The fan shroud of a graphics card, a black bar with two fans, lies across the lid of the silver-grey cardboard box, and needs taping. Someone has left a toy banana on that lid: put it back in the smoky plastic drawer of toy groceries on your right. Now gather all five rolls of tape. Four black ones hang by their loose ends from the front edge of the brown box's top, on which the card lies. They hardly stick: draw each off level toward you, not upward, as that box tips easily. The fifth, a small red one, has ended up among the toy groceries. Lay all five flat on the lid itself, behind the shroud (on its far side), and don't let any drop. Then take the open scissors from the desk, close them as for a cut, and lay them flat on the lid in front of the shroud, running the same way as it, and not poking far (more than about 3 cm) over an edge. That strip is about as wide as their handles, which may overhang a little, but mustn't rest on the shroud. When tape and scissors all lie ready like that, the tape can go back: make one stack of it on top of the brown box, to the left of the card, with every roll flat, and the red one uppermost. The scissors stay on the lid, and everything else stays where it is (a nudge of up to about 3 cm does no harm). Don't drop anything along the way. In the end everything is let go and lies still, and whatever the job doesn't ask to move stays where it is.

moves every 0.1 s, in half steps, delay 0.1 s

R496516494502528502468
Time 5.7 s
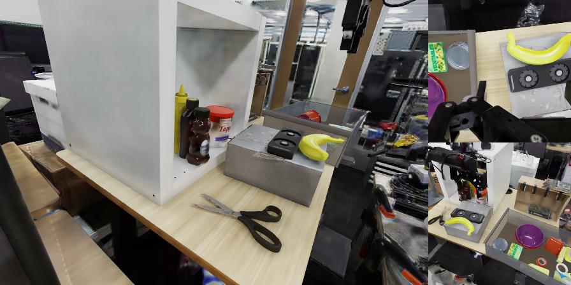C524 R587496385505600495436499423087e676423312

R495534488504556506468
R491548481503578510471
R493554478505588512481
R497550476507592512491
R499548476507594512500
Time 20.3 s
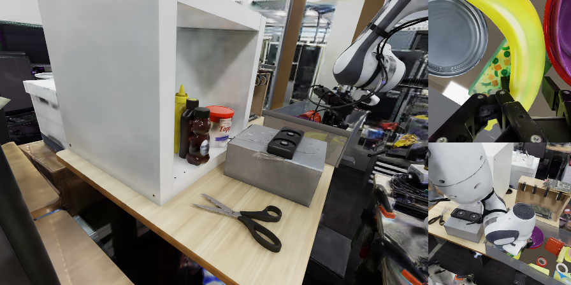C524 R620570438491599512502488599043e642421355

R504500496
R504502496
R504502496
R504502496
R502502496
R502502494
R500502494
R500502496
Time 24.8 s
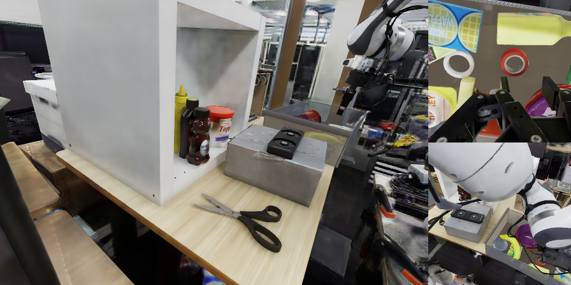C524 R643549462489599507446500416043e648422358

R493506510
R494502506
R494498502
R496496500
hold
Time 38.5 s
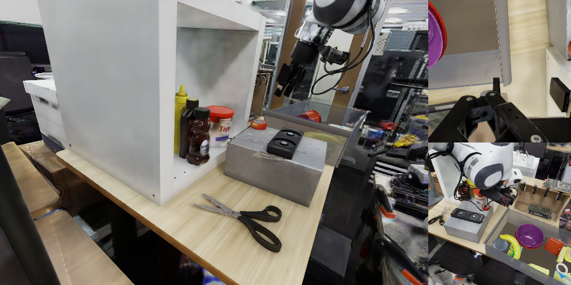C524 R567531429476596516430494429060e640417331

R528476642515488517500
R515482653515490517500
R507490659515490517500
R505496665515490515500
R503498668517490515500
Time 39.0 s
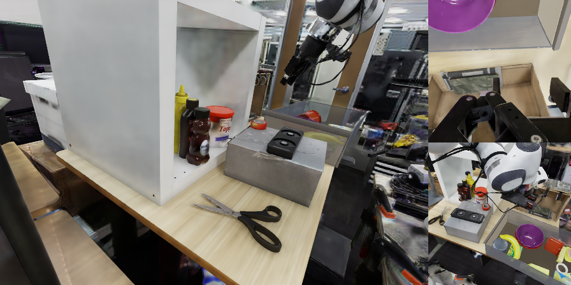C524 R575523453465590525435495424060e641418340

R502498670517492515500
R502498670517492517500
R502496672517492517500
R502496674517492517500
R503498668517492515500
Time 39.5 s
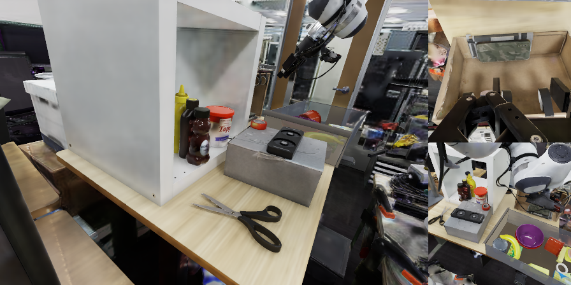C524 R578519481454582534438497422060e639422357

R503500660517492515500
R498504634513492513500
R494506610509494513500e493552584
R488510573504494508500e491540562
R486512543502494506500
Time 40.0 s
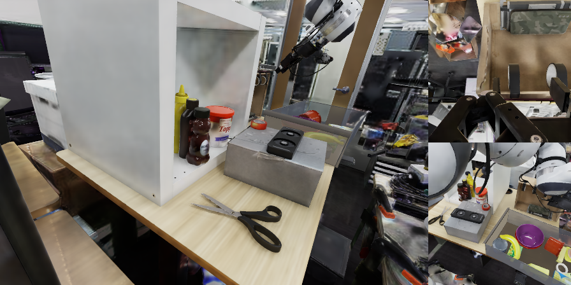C524 R581516504448575541439501421060e639429371

R485514523498494502500
R485516513498494502500
R489516509496494500500
R492518508496494500500
R496518508
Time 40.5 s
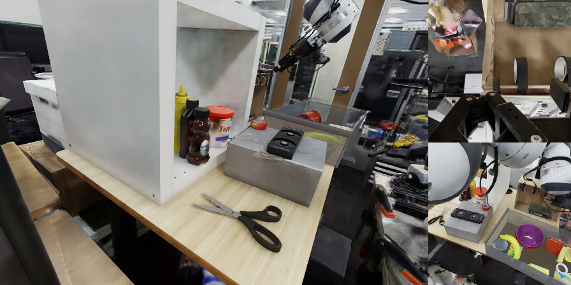C524 R579516507446574541440501420060e638431374

R498514508
R500510504
R500502502
hold
R500496498
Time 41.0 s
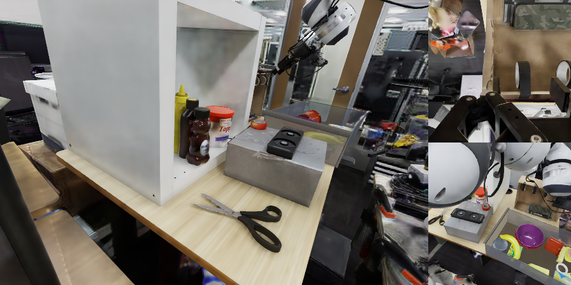C524 R579519508445574539442499419060e638433376

R502498496
R502500496
R502500494
R502500494
R502500496
R502500496
R502500496
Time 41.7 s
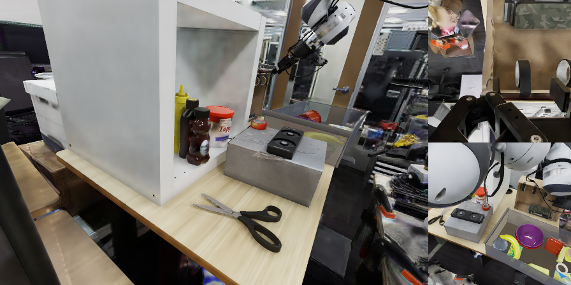C524 R579518508445574539442500419060e638433377

R484510503500502500480
R469520508500502500480
R461524512500502500483
R461528520500502500493
R466528528
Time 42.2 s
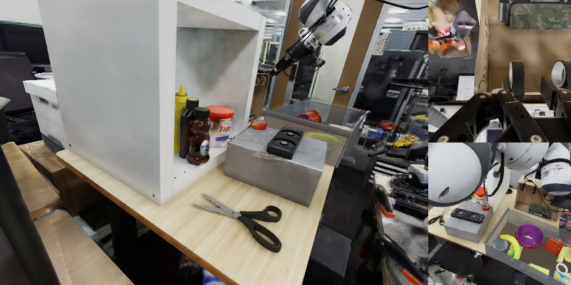C524 R575520507445575537443499418039e637433377

R472524534
R480518535504506502500
R484516535504506502500
R486514533504506502500
R486516531504506500500
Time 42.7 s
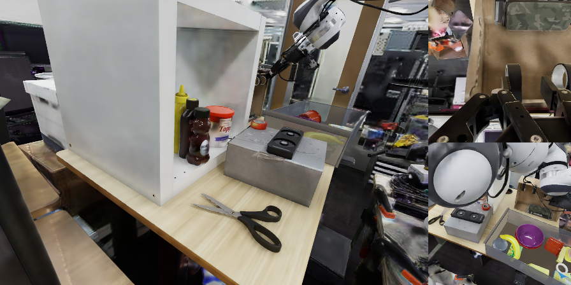C524 R571524508445575536444499417039e635436380

R486514529504506500500
R484514529504506500500
R484514529504506502500
R488512529504506502500
R492508528504506502500
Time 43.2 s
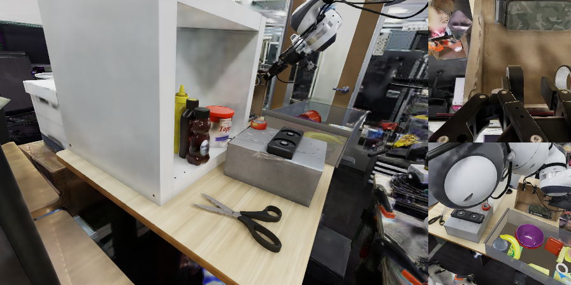C524 R569526510445575536444499417039e634437382

R495506526504506502500
R495504524504506502500
R495502522504506502500
R495502522504506502500
R495502518504506502500
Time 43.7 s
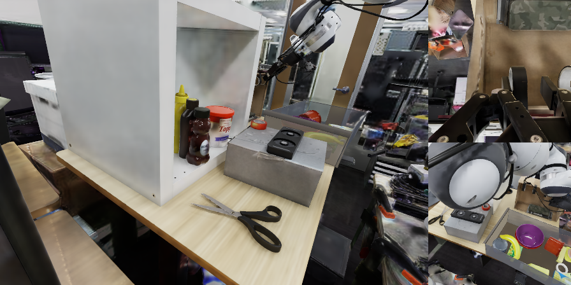C524 R569526511445575537444499417039e634438383

R493502512
R494502506
R496500502
hold
R500496498
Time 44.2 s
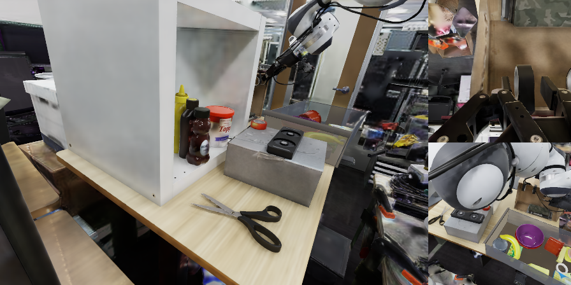C524 R568527513445574539442500419039e634440384

R502496498
R502498498
R502498496
R502498496
R502498496
R502498496
R502498496
R502500496500498498460
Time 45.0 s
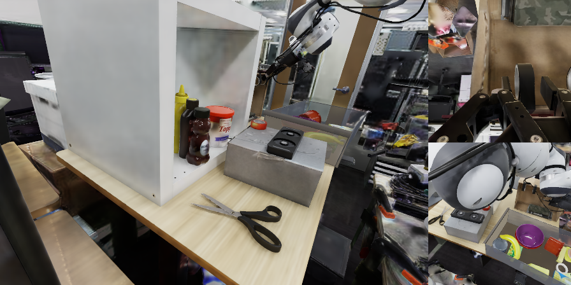C524 R568527513445574539441500419039e634440384

R502500496500498498460
R502500496500498498463
R502500496500498498473
R502500496500498498482
R502500496500498498482
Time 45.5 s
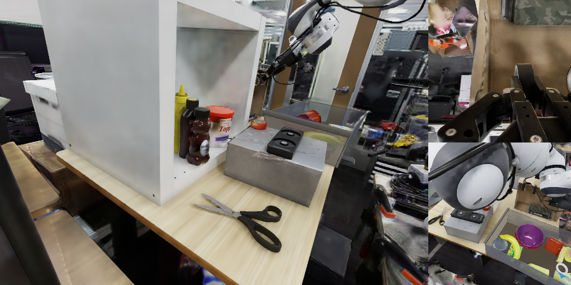C524 R568527513445574539441500419018e634440384

R502500496500498498482
R502500496
R502500496
R502500496
R502502496
R525502477
R548502459
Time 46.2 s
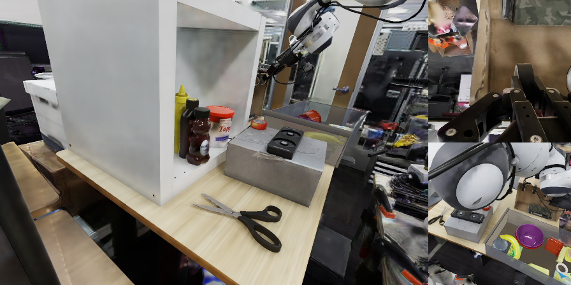C524 R568526513445574539442501419018e634439383

R569500442
R555494449
R534492432494502500490
R511492414490504495490
R496496398486504493490
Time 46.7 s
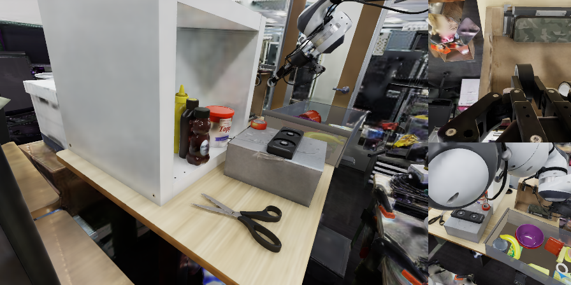C524 R578527506447576539442501418018e637434378

R493496417488504493490
R493496415488506491490
R495496414486508491490
R495498404487508489490
R496496424488508491490
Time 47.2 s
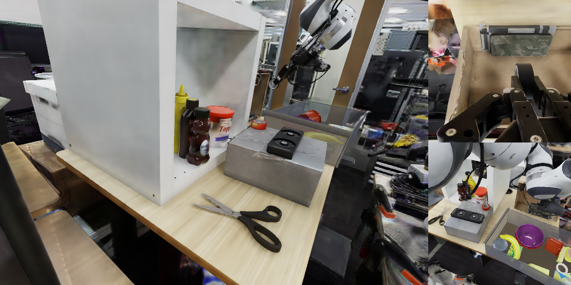C524 R577527490451581533442499419018e637428368

R494496422489508489490
R495494418487508489490
R493496407485508489490
R494494426488508491490
R492492423488508491490
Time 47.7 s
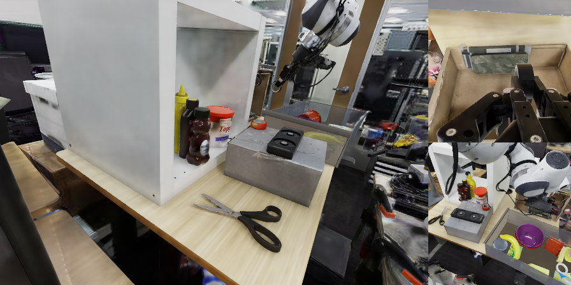C524 R575528475459587528440497420018e637423359

R493492417486508491490
R491494407485508489490
R492492427488506491490
R490490425488506491490
R491490419488508491490
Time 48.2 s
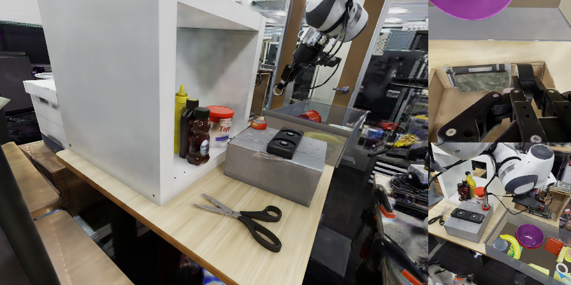C524 R574529461465591522438496421018e638420350

R487492409487508489490
R488490429490508491490
R482488425490506493490
R480488421488506493490
R477490411486508493490
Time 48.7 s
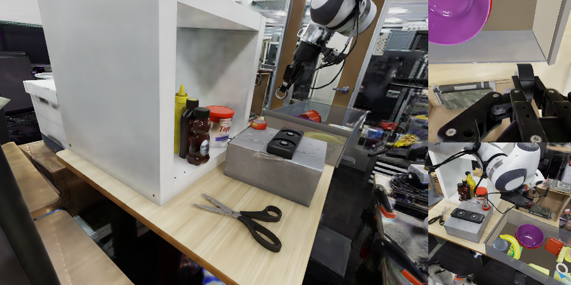C524 R573529446472595516436494423018e640418342

R478490431490506495490
R472490430490506497490
R468490426488506497490
R463492416486506499490
R466490436488504499490
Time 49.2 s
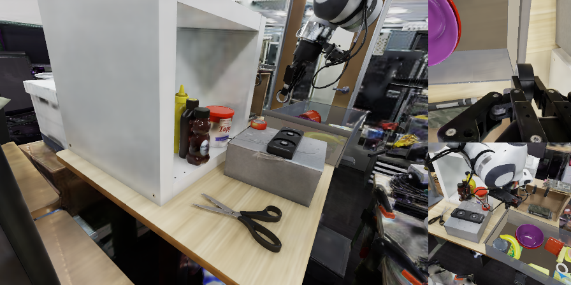C524 R570530432476597509435491425018e641417335

R458488434488504503490
R452488431486506507490
R442490421483506511490
R449490437487506509490
R446490435485504511490
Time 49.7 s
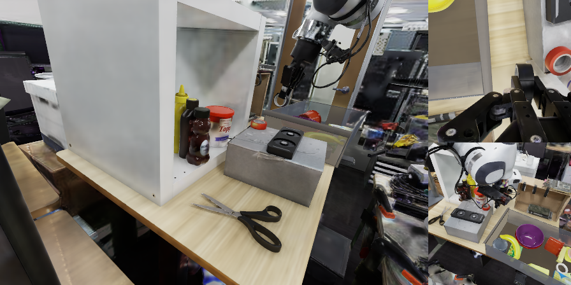C524 R564531419475597501435484426018e642417331

R440490432483504513490
R432490424481504515490
R443488441487504513490
R441488439487502513490
R440488432485502515490
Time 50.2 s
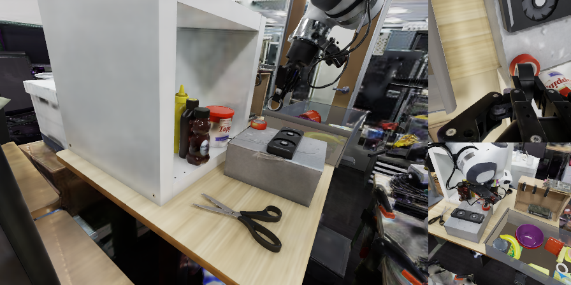C524 R556532407470595493436475428017e642417329

R432490424481502517490
R443488441485502513490
R441488439485500513490
R438490434485500515490
R430490424483500517490
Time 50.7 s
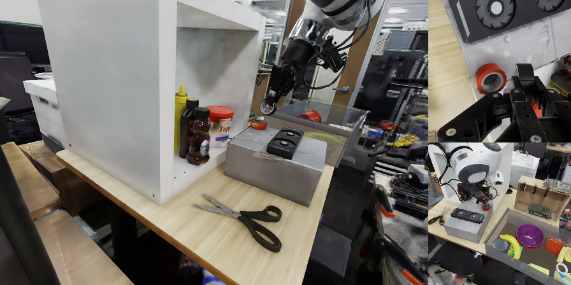C524 R548532395465592485437465431017e642417328

R443492441485500513490
R441492439485500513490e499500512
R437492436483502515490
R428494428481502517490
R441496449485502513490
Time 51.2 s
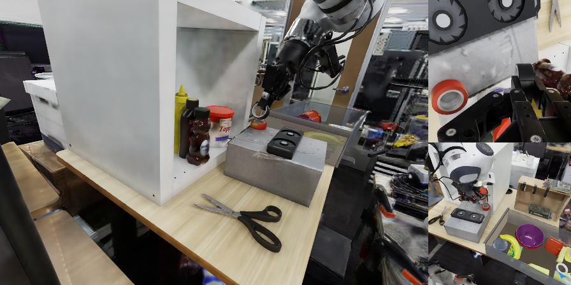C524 R539532382459588476440454434017e642417328

R439504450487502513490
R436510454487502513490
R442512463487502511490
R449528477491502510490
R456538494496504508490
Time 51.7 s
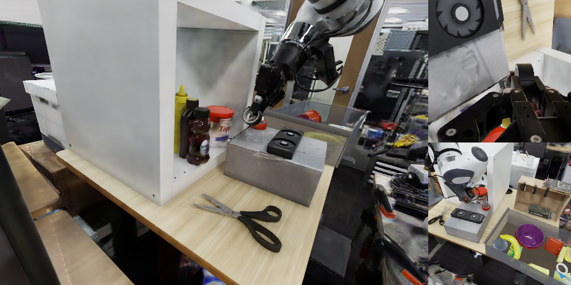C524 R533534370455583468444445438017e640417329

R460540504498504506490
R463540508500504506490
R463534510500504504490
R463524510502504506490
R463518510502504506490
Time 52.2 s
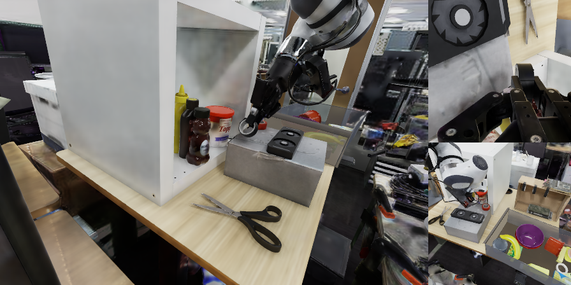C524 R531541369454582466444444439017e636418333

R463514510502504506490
R463514510500506504490
R463514510500506504490
R463514510500504504490
R463510510502504506490
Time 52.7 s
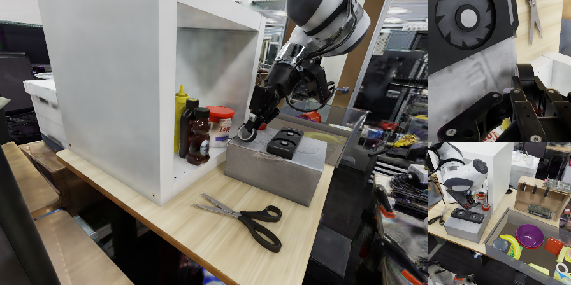C524 R531545369454582466444444439017e634418335

R463504510502504506490
R463500510502504506490
R463498510502504504490
R463496510502506504490
R463498510500506504490
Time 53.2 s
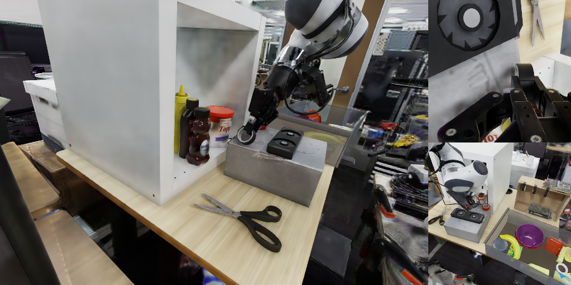C524 R531546369454582467445444438017e633419336

R469500508
R480502507
R490502505
R496500502
hold
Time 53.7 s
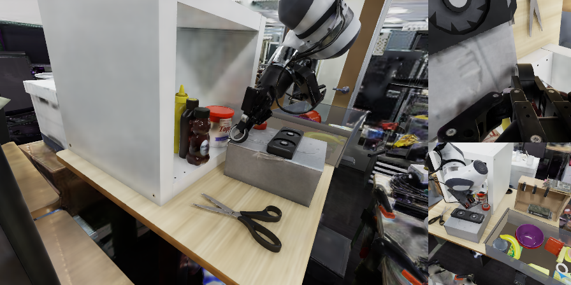C524 R526546371452581468444443440018e631419338

R504496498
R504496498
R504498498
R504498498
R504498498
R504498498
R504498498
R504498498
R504498498502500500540
R504498498502500500540
R504498498502500500540
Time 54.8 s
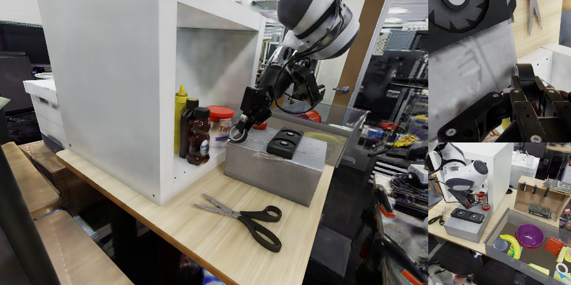C524 R526546371451581468444443440022e631419339

R504498498500500500540
R504500498500500500539
R504500498500500500530
R502502500500500500521
R500500500500500500512
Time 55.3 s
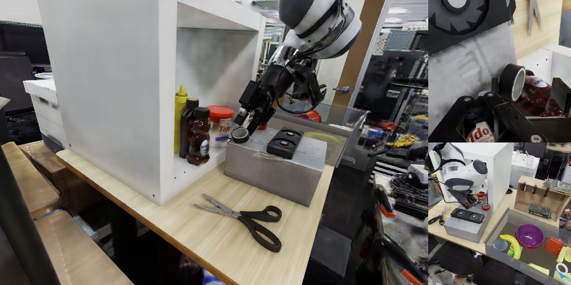C524 R527545371451581468444443440067e631419338

hold
hold
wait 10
R510470501
R520440501
R546424531508500496500
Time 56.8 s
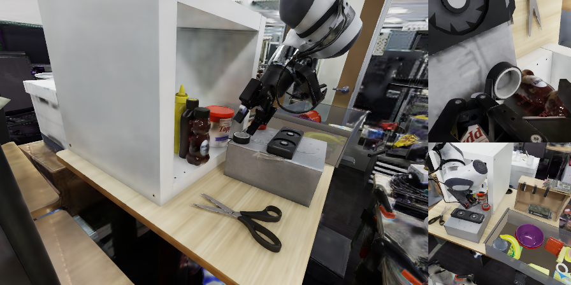C524 R526544371451581468444443440075e632419337

R577416556513498491500
R601438590519500485500
R614460611523500481500
R616482619525500479500
R614494619525500477500
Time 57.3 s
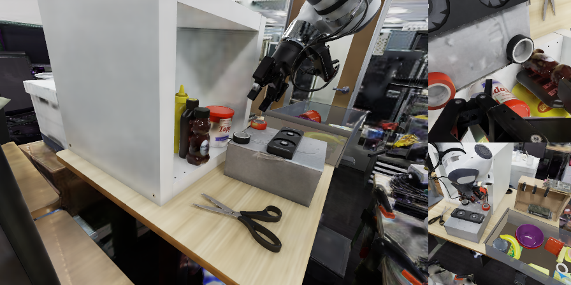C524 R537532386454587481441454434075e641417330

R609500620525500477500
R607498622525502477500
R603498628527502479500
R599494632529502482500
R586492639531502486500
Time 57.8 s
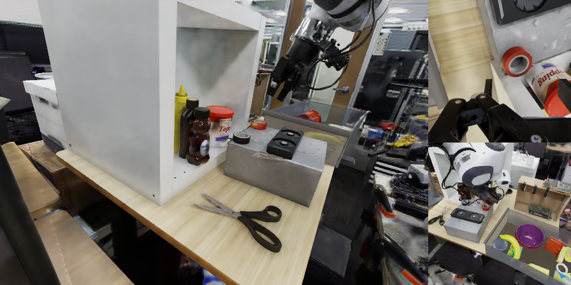C524 R555531409465594498436474428075e644417329

R576488645531502488500
R558486651528500494500
R543488659526498497500
R525490666526496503500
R512492673524496507500
